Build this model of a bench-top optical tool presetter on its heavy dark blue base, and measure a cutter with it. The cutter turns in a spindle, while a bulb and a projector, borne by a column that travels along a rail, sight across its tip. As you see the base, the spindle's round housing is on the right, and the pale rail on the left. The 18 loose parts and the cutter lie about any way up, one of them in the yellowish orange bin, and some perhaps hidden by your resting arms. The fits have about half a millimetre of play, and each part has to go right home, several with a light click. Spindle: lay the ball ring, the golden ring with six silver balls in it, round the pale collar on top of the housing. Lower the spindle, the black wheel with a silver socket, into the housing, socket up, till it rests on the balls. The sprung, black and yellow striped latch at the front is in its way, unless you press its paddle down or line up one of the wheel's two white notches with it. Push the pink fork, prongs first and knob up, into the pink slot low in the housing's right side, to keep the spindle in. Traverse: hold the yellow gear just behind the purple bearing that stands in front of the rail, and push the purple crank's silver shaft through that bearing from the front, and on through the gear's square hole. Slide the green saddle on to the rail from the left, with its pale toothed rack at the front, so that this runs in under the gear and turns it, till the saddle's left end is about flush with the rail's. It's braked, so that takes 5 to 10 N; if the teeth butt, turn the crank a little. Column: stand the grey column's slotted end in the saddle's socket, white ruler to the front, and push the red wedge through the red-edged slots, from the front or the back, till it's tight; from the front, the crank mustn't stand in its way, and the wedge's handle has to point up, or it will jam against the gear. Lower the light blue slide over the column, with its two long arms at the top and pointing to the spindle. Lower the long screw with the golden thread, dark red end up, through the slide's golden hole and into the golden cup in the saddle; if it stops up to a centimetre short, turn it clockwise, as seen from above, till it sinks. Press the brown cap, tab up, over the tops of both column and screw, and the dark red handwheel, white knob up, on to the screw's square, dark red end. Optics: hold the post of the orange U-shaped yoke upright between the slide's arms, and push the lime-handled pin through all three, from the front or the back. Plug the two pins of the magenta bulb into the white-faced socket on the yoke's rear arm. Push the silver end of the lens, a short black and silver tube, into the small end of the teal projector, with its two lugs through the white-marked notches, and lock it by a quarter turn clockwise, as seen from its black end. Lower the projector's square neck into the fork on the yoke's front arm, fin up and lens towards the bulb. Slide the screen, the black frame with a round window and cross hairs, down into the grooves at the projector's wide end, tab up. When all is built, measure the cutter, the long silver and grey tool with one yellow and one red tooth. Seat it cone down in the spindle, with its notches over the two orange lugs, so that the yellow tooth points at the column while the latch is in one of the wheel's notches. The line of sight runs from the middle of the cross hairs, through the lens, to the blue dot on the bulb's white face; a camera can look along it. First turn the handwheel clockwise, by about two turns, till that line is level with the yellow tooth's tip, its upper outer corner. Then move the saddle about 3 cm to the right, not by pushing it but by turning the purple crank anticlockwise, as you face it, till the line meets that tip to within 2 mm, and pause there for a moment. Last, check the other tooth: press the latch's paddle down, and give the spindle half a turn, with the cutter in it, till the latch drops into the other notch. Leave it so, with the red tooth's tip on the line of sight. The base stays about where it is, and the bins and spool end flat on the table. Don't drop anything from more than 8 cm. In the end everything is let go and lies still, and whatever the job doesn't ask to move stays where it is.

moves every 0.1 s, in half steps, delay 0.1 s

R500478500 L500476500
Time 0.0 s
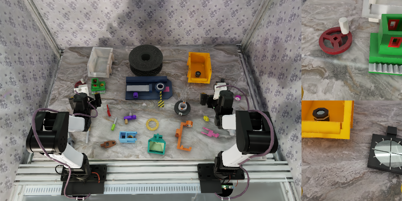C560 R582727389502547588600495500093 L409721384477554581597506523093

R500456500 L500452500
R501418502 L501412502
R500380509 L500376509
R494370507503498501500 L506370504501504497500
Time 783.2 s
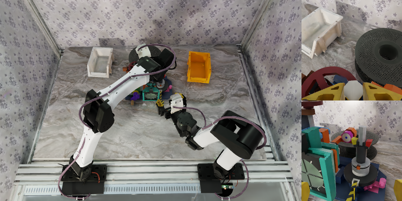C560 R518704374464503593593495536079 L481680404460557572587499549013

L495502502
hold
hold
hold
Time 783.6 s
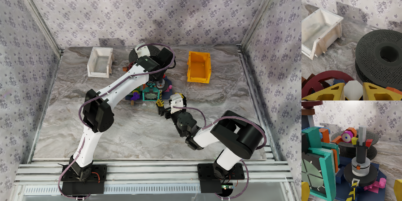C560 R518704374464503593593495536079 L480680405460557572587499549013

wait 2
L511504486
L523506474497504499500
L521506464
L513506457496502502500
L498502452498498505500
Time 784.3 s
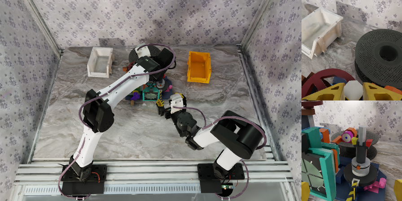C560 R518704374464503593593495536079 L481681404460556572587498549013

L483500453500496504500
L471496452500496504500
L461494454498494505500
L448492458495494509500
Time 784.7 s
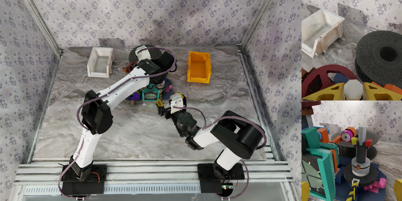C560 R518704374464503593593495536079 L481681402460554574586494550013

L436492457495492513500
L428490458494492516500
L419490462493490519500
L411490468489490520500
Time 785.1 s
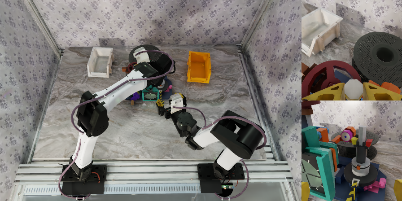C560 R518704374464503593593495536079 L480680400463553576586489549013

L405492475490488522500
L402492483490486522500
L399494491489486520500
L403496500489486520500
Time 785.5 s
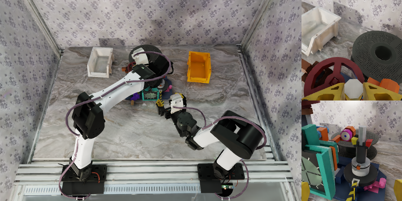C560 R518704374464503593593495536079 L480680400467554577588488546013

L406498506489486518500
L414500513490486518500
L419504515490488516500
L432506515489488514500
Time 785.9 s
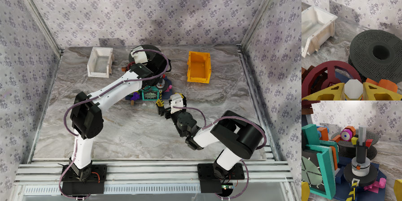C560 R518704374464503593593495536079 L480680402470555578589487544013

L448508515489490514500
L461510511489492514500
L483514506489496514500
L510516498489500509500
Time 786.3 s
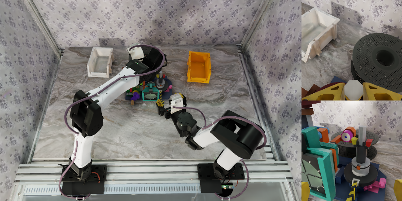C560 R518704374464503593593495536079 L475680406467557575588491546013

L531516495490504507500
L535514491489504505500
L543516487491504504500
L543514483493502503500
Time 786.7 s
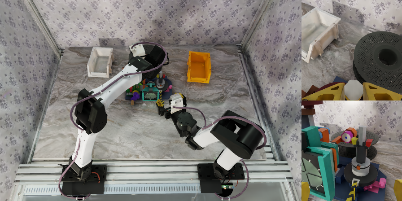C560 R518704374464503593593495536079 L478681407466559573589495545013

L541514479
L537512474
L535510471499500498500
L530508469500498500500
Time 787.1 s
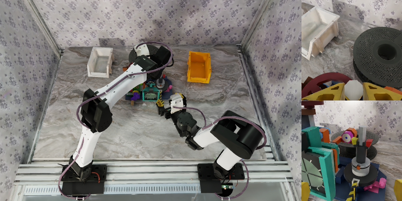C560 R518704374464503593593495536079 L481681405464559572589499546013

L523506468
L514504467503496501500
L508502464502496504500
L495500460502494505500
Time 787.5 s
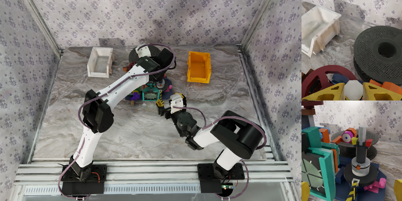C560 R518704374464503593593495536079 L482681403462558572588498548013

L485498456501494508500
L474498457501494508500
L468494459501494506500
L466492463498494505500
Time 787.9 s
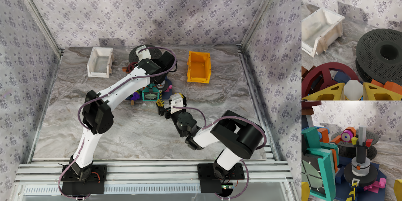C560 R518704374464503593593495536079 L481681401460555574586496550013

L465494466497494508500
L460494465496496511500
L457494463494496511500
L453494460494496511500
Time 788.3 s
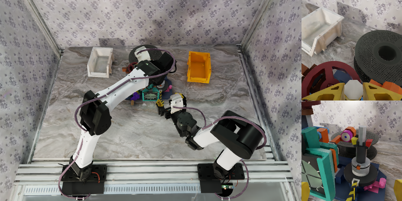C560 R518704374464503593593495536079 L481681400461554575586493550013

L455494463492496512500
L458500460490498511500
L459504459487500510500
L460504461487500510500
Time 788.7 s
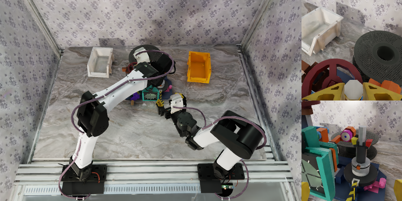C560 R518704374464503593593495536079 L481681399463554576586490549013

L459504464486500513500
L461504467486498513500
L462504469487498515500
L462504469489498514500
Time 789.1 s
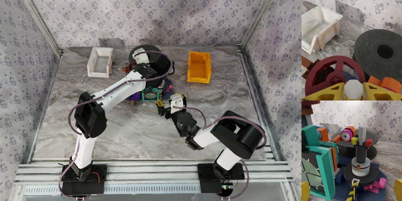C560 R518704374464503593593495536079 L480681399464555576587490548013

L462504469489498514500
L463504473489496514500
L470502483491496513500
L474502487492496512500
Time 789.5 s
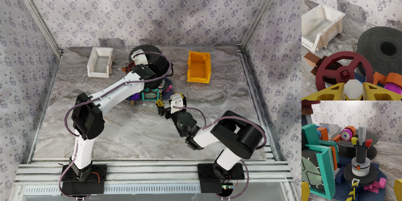C560 R518704374464503593593495536079 L478681395463556574587495548013

L481502493495496509500
L488500499
L496500500
hold
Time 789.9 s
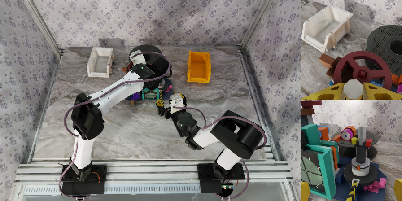C560 R518704374464503593593495536079 L475681395459556572587498550013

L504500500
L505500502
L505500502
L505500502
L505500502
L504500500
L504500500
L505500502
L480492505501496502500
L456486509503490507500
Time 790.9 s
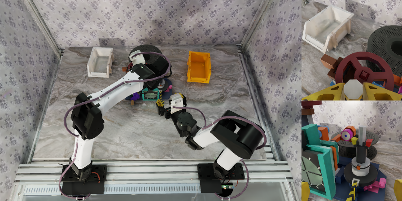C560 R518704374464503593593495536079 L475681395459556572586498550013

L439482517504488509500
L429478522507486510500
L446480522508492507500
L464484518507496506500
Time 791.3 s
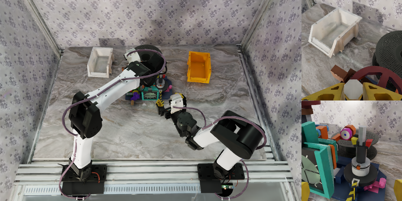C560 R518704374464503593593495536079 L469681398456556570584498554013

L472486520503498503500
L476488524503500501500
L486492526502502499500
L494494529502502499500
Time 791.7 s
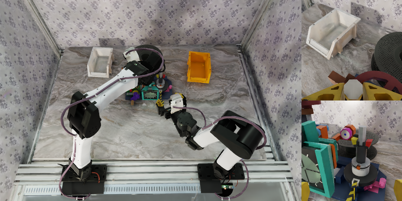C560 R518704374464503593593495536079 L469681399458556571585498553013

L507496530503504497500
L519498533501508493500
L531502534501508493500
L541506536500510491500
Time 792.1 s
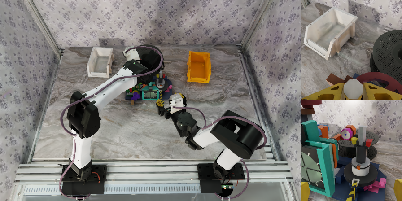C560 R518704374464503593593495536079 L469681400460559570587499550013

L551508534502510490500
L563510533503510488500
L573512530502512486500
L583514528503512483500
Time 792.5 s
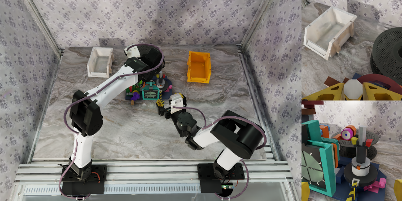C560 R518704374464503593593495536079 L470680402458560568587503550013

L577514524505512482500
L574512521508510483500
L569510517509508485500
L563506517509506487500
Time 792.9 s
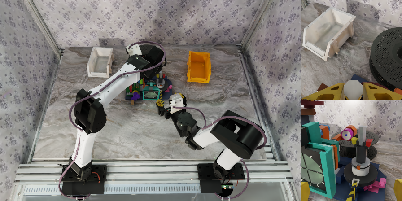C560 R518704374464503593593495536079 L471680404458560568587504550013

L557506518510504489500
L550502517511502491500
L543500518512502492500
L536498517515500493500
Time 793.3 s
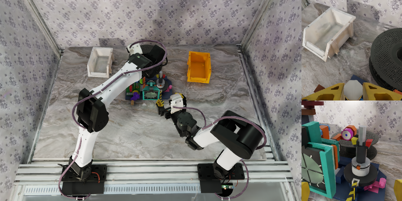C560 R518704374464503593593495536079 L472680405457560567586505551013

L536498517515500493500
L536498517515500493500
L536498517513500494500
L536498517513502494500
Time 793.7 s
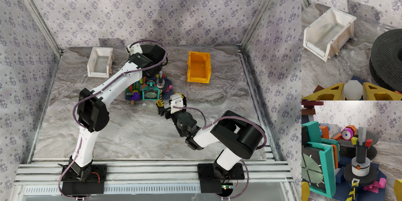C560 R518704374464503593593495536079 L471680405456560567585505552013

L536498517513502494500
L537500514515502493500
L535500515514502492500
L533500514511502491500
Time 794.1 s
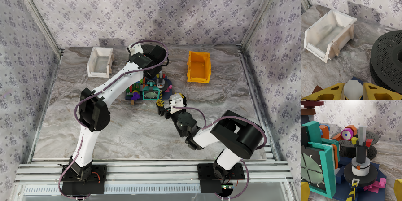C560 R518704374464503593593495536079 L472680405454557568585505552013

L529500511508504490500
L524500509507504490500
L518500505503504492500
L514500502501504493500
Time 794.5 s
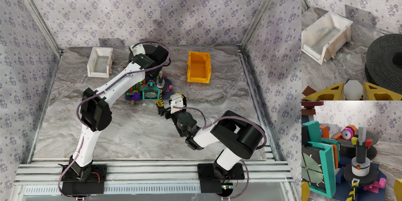C560 R518704374464503593593495536079 L475680406456556570585502552013

L510500502
L507500501
hold
hold
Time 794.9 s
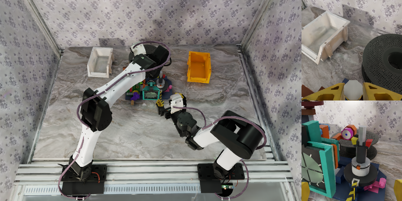C560 R518704374464503593593495536079 L476680407457556571586500552013

hold
hold
hold
hold
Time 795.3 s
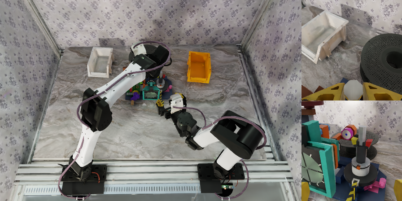C560 R518704374464503593593495536079 L476680407458556571586500551013

L521504493498504496500
L545510488496510491500
L563512478493514490500
L574516469491514491500
L550514470494508496500
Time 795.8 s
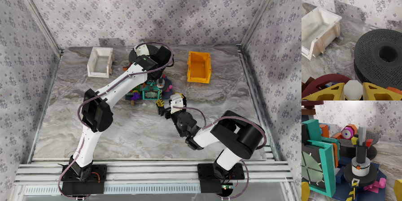C560 R518704374464503593593495536079 L481681405462559572588499547013

L538510476498502495500
L530508475500500496500
L526506471499500498500
L517502470500498500500
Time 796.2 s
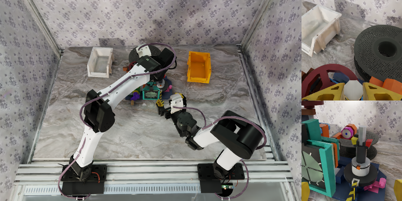C560 R518704374464503593593495536079 L482681403461559571588499548013

L507500468501498502500
L497498469502496504500
L483496468503494507500
L473494466503492507500
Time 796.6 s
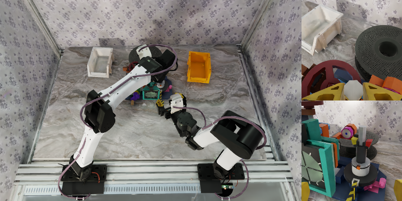C560 R518704374464503593593495536079 L482681402460557572587499550013

L462490465501492508500
L452488467500492509500
L442486469501490511500
L431484474502488514500
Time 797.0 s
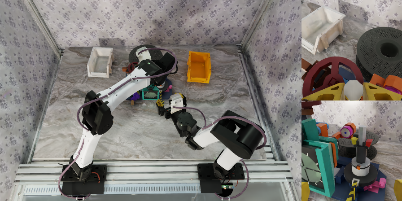C560 R518704374464503593593495536079 L481681399460556573586496550013

L421482477501486517500
L412482481499484518500
L408480481498484521500
L410482482497484523500
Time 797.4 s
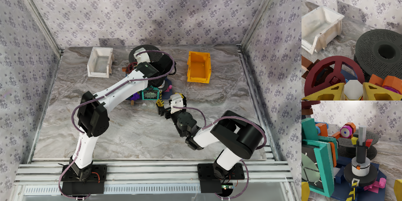C560 R518704374464503593593495536079 L481681399463554575586491550013

L413484483495486522500
L417488487491488519500
L424492486490490518500
L430494486488492517500
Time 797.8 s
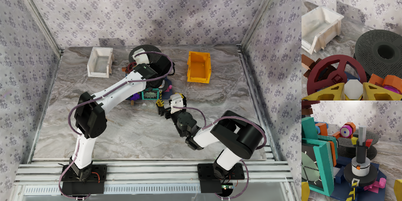C560 R518704374464503593593495536079 L480681398464554576587490549013

L436496485488494517500
L440500484487494515500
L442502483487494515500
L442502483489494514500
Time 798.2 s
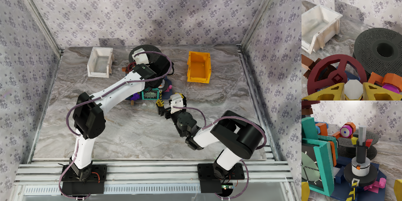C560 R518704374464503593593495536079 L480681398466555576588490547013

L441502485489492514500
L441502485489492514500
L441502485490490516500
L441502485490490516500
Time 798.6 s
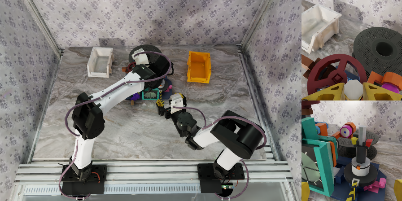C560 R518704374464503593593495536079 L480681398466555576588490546013

L441502485490490516500
L443500486490490516500
L446500487490490516500
L451500489492490517500
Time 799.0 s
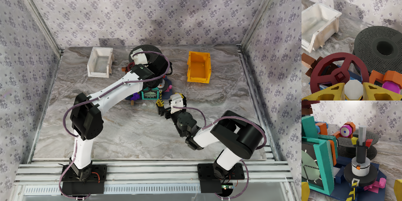C560 R518704374464503593593495536079 L479681397468557575588489546013

L456502489492492517500
L459500492494492516500
L465500496498492514500
L487500501501496508500
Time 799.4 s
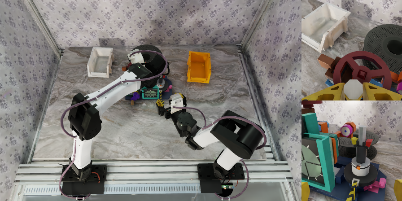C560 R518704374464503593593495536079 L471681397459557571586498552013

L519498498
L527498496502506499500
L526498495502506499500
L521498497
